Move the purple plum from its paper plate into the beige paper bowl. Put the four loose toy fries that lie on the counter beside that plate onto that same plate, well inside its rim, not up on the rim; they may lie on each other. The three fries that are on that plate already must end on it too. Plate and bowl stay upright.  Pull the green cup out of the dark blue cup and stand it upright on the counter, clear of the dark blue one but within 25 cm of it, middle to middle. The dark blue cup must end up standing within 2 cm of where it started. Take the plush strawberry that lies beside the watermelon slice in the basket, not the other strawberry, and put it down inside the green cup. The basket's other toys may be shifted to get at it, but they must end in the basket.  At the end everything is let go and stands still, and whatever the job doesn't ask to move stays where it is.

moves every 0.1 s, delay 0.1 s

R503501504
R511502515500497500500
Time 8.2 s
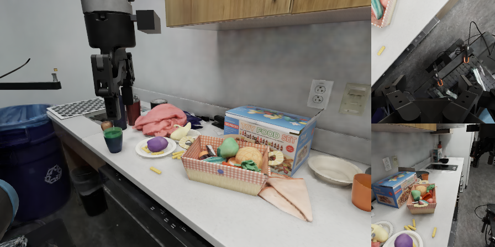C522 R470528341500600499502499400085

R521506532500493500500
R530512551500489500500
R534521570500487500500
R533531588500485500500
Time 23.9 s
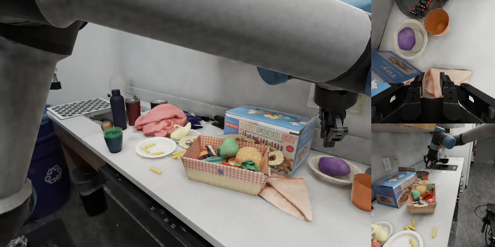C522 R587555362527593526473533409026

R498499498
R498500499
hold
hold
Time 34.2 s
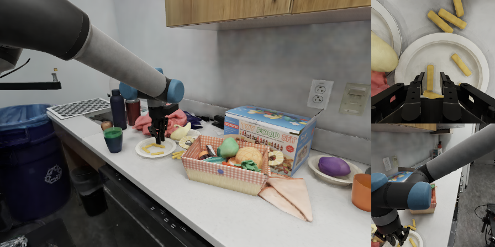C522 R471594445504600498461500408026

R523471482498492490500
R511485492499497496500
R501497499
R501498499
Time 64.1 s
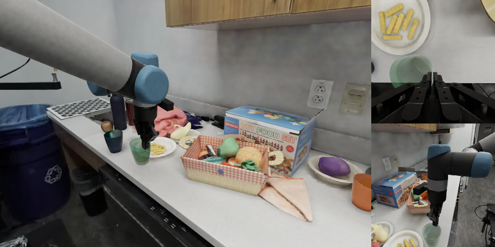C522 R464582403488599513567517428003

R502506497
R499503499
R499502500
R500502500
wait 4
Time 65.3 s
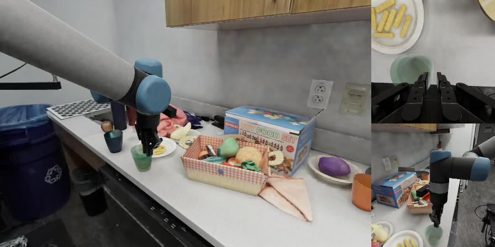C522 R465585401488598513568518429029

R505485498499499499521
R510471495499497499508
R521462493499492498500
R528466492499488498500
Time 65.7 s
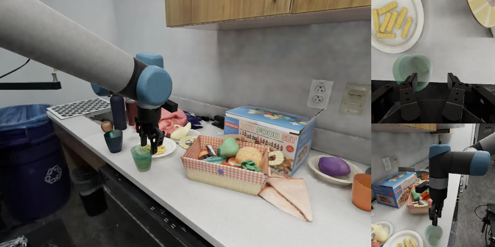C522 R468577399488599511571517432050

R522478495499491498500
R510490498499496499500
hold
hold
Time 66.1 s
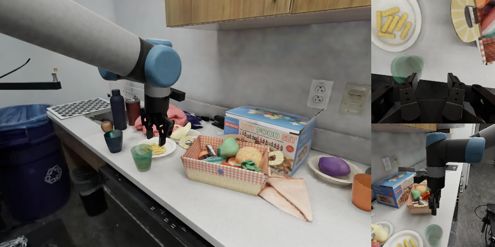C522 R473572398489599509577515437050

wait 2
R502499499500499499500
R508499499500496499500
R517500498500491497500
R526501497499486496500
R533503495498482495500
R539503494498479495500
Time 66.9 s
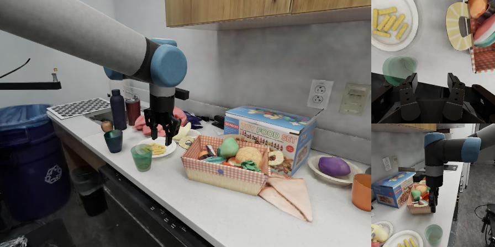C522 R480572398491599507584511447050

R544504493497477494500
R547505491497476494500
R548505490496475494500
R547505488496475496500
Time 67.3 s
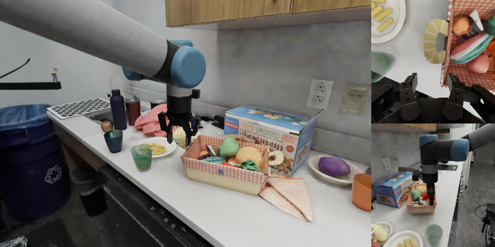C522 R497574395498600502597503477050

R545504488495475496500
R542505488495477497500
R538505488495480497500
R532504490496484498500
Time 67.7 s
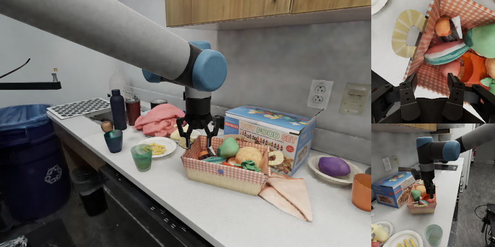C522 R511575391502600496600498503050

R525503492497487498500
R515502495498492499500
R507502497499496500500
R502501499
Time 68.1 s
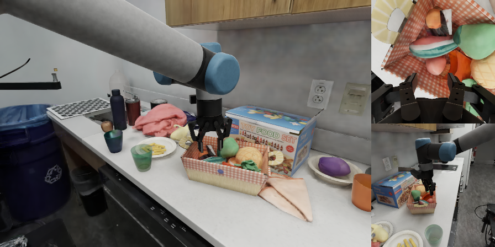C522 R519576389505600493598497518050

hold
hold
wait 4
R504521502
R509560504501502502500
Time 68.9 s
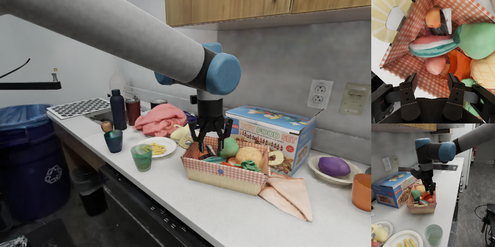C522 R519576389505600493598497518050

R509577504501503502500
R504552502501502502500
R500517500
hold
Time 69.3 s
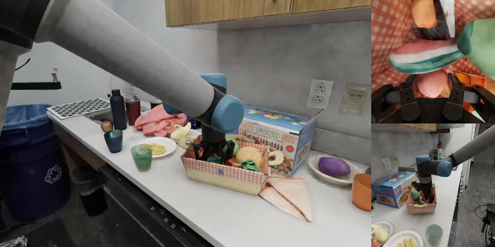C522 R521596390503600494599498516050

hold
hold
hold
R499500500500500500460
R500500500500500500460
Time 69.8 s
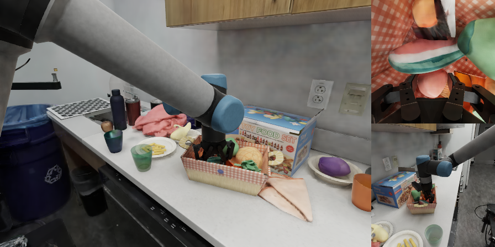C522 R521596390502600494599499516050

R500499500500500500460
R500499500500500500461
R500499500500500500460
R500499500500500500460
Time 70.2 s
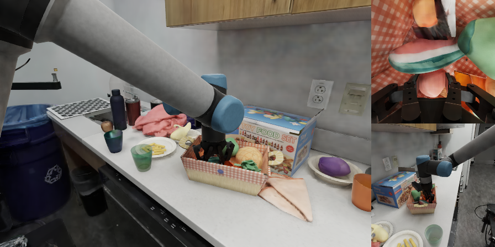C522 R521596390502600494599499516040

R498478499
R497458497
R496441496
R496441496
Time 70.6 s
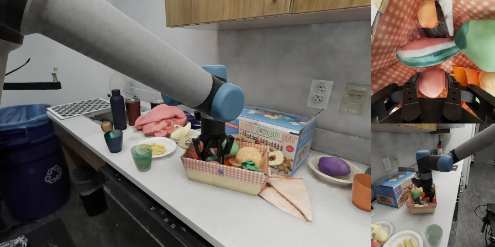C522 R520585389502600494599499516040

R489443500501500500490
R482446503502500500490
R470452509504501501490
R464455512505501501490
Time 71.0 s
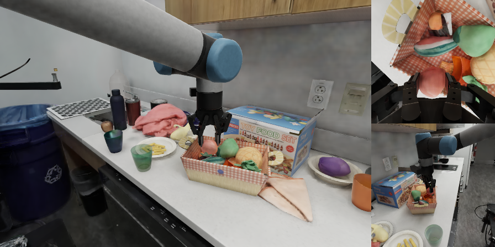C522 R516568389502600495599499516040

R474472510503501501490
R489487505
R500498501
hold
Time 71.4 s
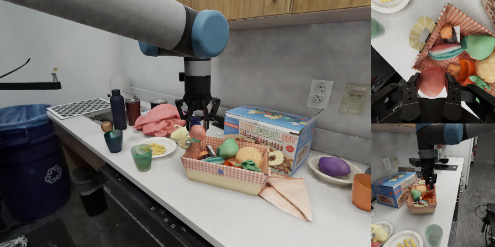C522 R508559391500600498599500515040

hold
R487504509
R452516527
R407530544501500500490
R376538547
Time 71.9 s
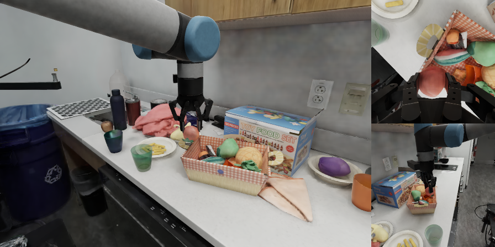C522 R498563397500600498599500515040

R376536536
R409526520501500501490
R456512507
R489503501
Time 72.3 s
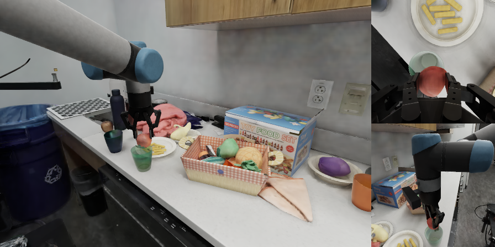C522 R459574408499600500599501515040

hold
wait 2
R499512501
R498533501
R497542501
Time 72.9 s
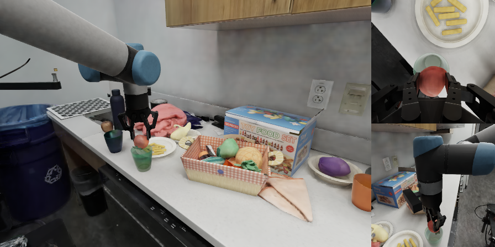C522 R459576409500600500599500515040

R498529500
R499511500
R499502500
R499502500
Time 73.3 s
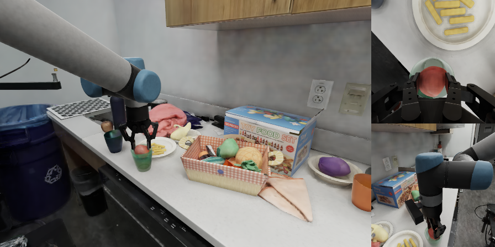C522 R458585409500600500599500515039

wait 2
R500501500500500500514
R500501500500500500507
R500501500500500500507
hold
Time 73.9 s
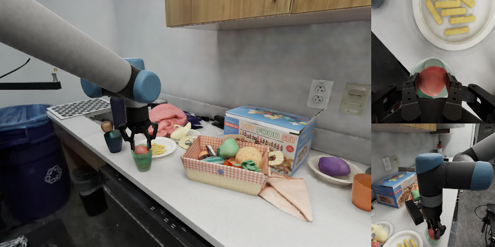C522 R458585409500600500599500515049

hold
hold
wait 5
R500485500
R500470500
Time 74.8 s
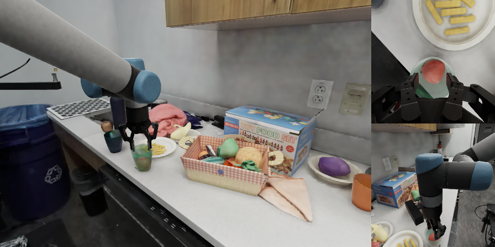C522 R458585409499600500599501515046

R500472500
R500486500
R500498501
R501498501
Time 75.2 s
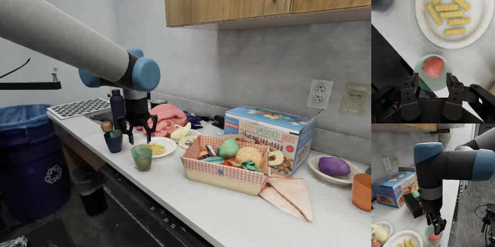C522 R458578409500600500599500515046

R501498501
R501498500
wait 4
R500486500500500500539
R500472500500500500539
R500461500500500500538
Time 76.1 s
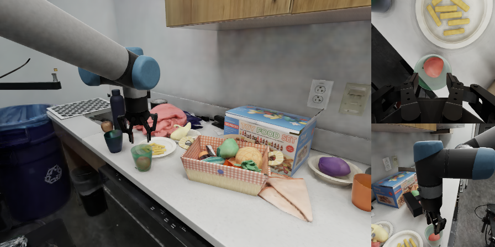C522 R458574409500600500599500515060

R500461500500500500525
R500475500500500500512
R500489500
hold
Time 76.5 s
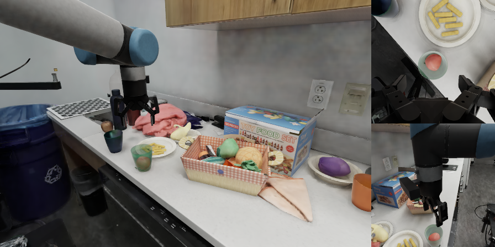C522 R458564409500600500599500515085

hold
hold
hold
hold
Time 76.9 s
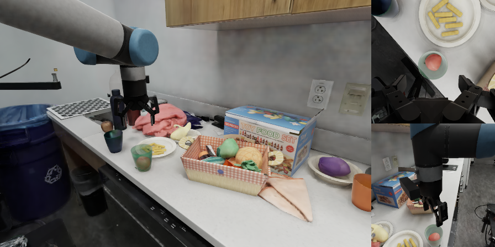C522 R458564409500600500599500515085

hold
hold
hold
hold
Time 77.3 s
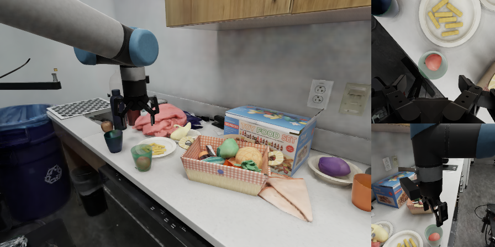C522 R458564409500600500599500515085

hold
hold
hold
hold
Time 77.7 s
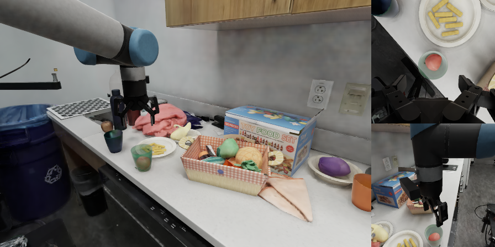C522 R458564409500600500599500515085

done
